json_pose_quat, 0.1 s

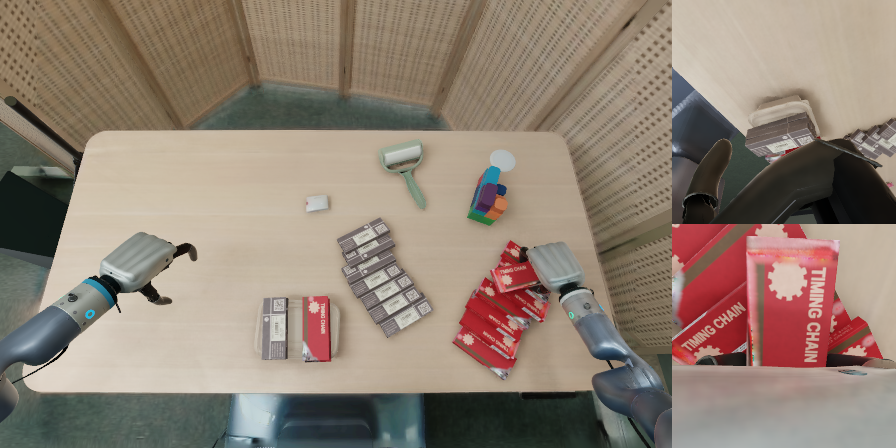R 427 -476 52, -4 14 -99, 96 27 -1, 57, tips -20 90 123, -37 136 138, -41 83 88, -49 72 69, -62 80 53. L 370 277 211, -18 -44 -88, 92 -39 0, 78, tips 17 76 132, 31 140 140, 31 77 82, 45 70 68, 61 81 61. Camera 223 -27 897, 36 1 -93, 2 -100 0
{"right": {"position": [0.427, -0.476, 0.052], "rotation": [0.059, -0.602, -0.796, -0.041], "gripper": 0.057, "thumb": [-0.020, 0.090, 0.123], "index": [-0.037, 0.136, 0.138], "middle": [-0.041, 0.083, 0.088], "ring": [-0.049, 0.072, 0.069], "little": [-0.062, 0.080, 0.053]}, "left": {"position": [0.370, 0.277, 0.211], "rotation": [0.136, 0.807, 0.538, -0.204], "gripper": 0.078, "thumb": [0.017, 0.076, 0.132], "index": [0.031, 0.140, 0.140], "middle": [0.031, 0.077, 0.082], "ring": [0.045, 0.070, 0.068], "little": [0.061, 0.081, 0.061]}}

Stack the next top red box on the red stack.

{"right": {"position": [0.427, -0.478, 0.054], "rotation": [0.060, -0.604, -0.794, -0.044], "gripper": 0.028}, "left": {"gripper": 0.082, "thumb": [0.017, 0.077, 0.131], "index": [0.031, 0.139, 0.140]}}
